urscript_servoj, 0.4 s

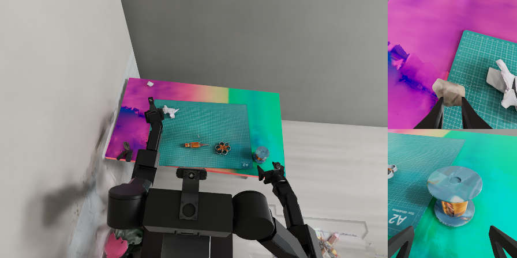R joints 25 44 -7 -97 -40 17 7, 342 -386 50, 88 29 -38, 30 -95 -1, 84. L joints 33 -3 -6 66 2 24 -55, 622 255 59, 67 23 -71, 33 -94 0, 19. Camera -159 -8 1228, 51 1 -86, 7 -100 2
servoj([0.4368, 0.7663, -0.1258, -1.7008, -0.7012, 0.3030, 0.1214]) # right
rq_move(41) # right
servoj([0.5820, -0.0497, -0.1067, 1.1492, 0.0354, 0.4129, -0.9546]) # left
rq_move(207) # left

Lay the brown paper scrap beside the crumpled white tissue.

rq_move(38) # right
servoj([0.5615, -0.0145, -0.1229, 1.1419, 0.0217, 0.4369, -0.9293]) # left
rq_move(215) # left
